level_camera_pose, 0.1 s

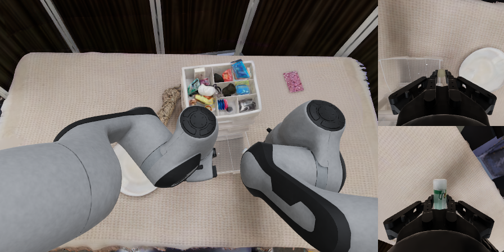R 221 730 160, -8 100 -5, -71 -10 -70, 34. L 26 765 173, 0 100 0, -99 0 -13, 20. Camera 860, 2 94 35, 100 -2 0
R555682290492600495429490430034 L507691293500600500401500487020

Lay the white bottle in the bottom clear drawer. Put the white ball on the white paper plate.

R548683294495600498440495420000 L499692293500600500401500487000
